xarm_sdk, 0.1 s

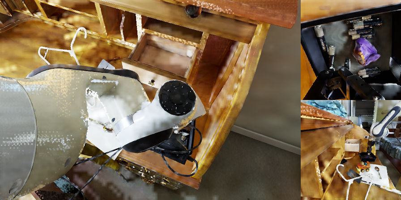R 581 -223 62, 16 10 -98, -32 95 4, 63. Camera 373 -328 700, 35 30 -89, 64 -76 -1
arm.set_servo_cartesian([580.7, -223.4, 61.7, 177.5, 10.6, -161.7])
arm.set_gripper_position(658)

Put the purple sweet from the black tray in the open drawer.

arm.set_servo_cartesian([589.1, -224.0, 35.6, 177.7, 10.9, -161.7])
arm.set_gripper_position(659)
